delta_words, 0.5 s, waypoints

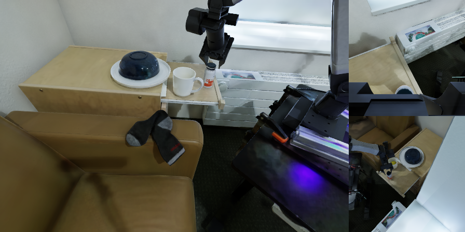R 182 318 609, 34 76 56, 88 -4 -48, 53. Camera 390, 4 72 69, 100 -6 0

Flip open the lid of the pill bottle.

R left 5 up 8 away 1 tipleft 3 close 1
